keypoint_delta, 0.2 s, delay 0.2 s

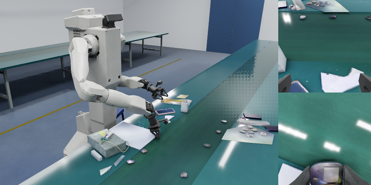R 132 887 1556, 34 94 -7, -19 -1 -98, 42. L 209 742 1926, 78 38 -50, -54 0 -84, 89. Camera 904, 0 34 94, 100 0 0

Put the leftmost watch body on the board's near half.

R452479509496499500508500514
